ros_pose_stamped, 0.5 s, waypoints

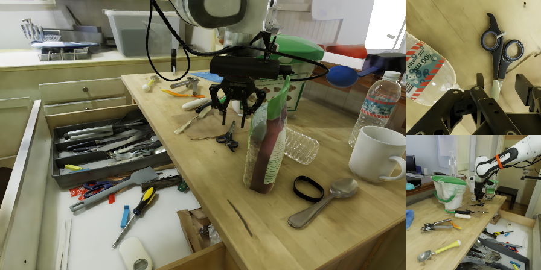R 631 -250 45, 0 0 -100, -60 80 0, 44. Camera 190 -602 307, 60 64 -48, 74 -67 5
pose: {position: {x: 0.6310, y: -0.2501, z: 0.0449}, orientation: {x: -0.315, y: 0.949, z: 0.001, w: 0.001}}
gripper: {position: 0.0443}

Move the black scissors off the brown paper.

pose: {position: {x: 0.6298, y: -0.2418, z: 0.0175}, orientation: {x: -0.315, y: 0.949, z: 0.002, w: 0.001}}
gripper: {position: 0.0439}
